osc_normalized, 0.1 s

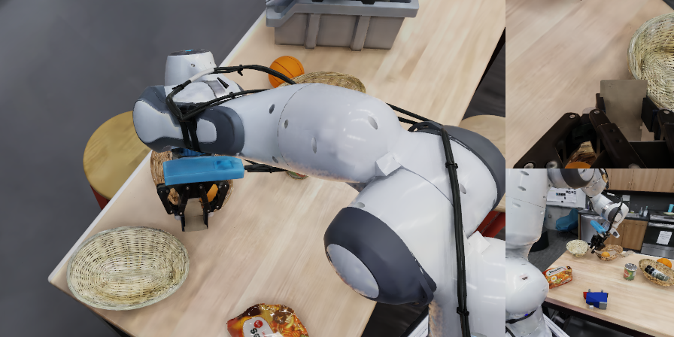R 521 68 78, -38 40 -83, 55 82 15, 41. Camera 148 269 997, 36 -35 -87, -70 -72 0

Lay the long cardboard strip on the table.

[0.012, -0.008, 0.115, 0.016, 0.112, 0.033, 0.98]
